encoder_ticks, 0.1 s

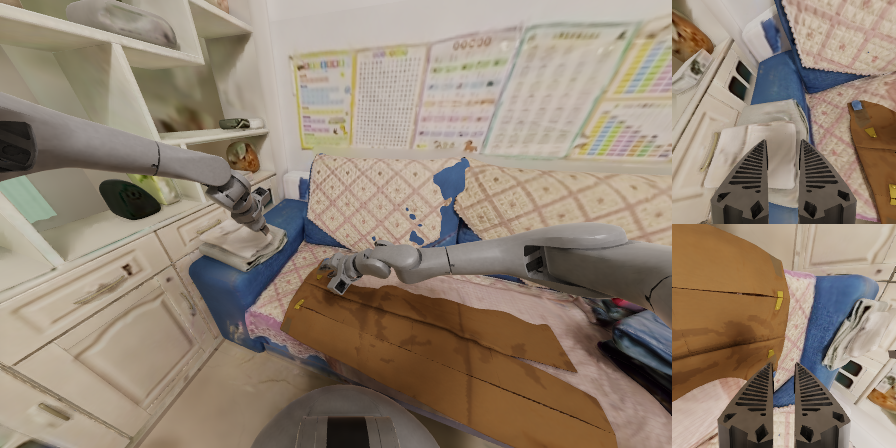R joints 27 -40 -108 -107 -33 -19 28, 615 67 150, 57 48 -67, 16 73 66, 38. L joints -76 49 141 -98 -112 35 31, 704 337 299, 65 16 -74, -27 -86 -43, 59. Base. Camera 39 24 705, 87 0 -50, 0 -100 0
2353,1590,817,831,1672,1830,2366,38,1187,2605,3650,933,777,2446,2395,59,0,0,2048

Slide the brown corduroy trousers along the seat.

2377,1516,824,769,1606,1826,2418,30,1187,2605,3650,933,777,2446,2395,60,0,0,2048
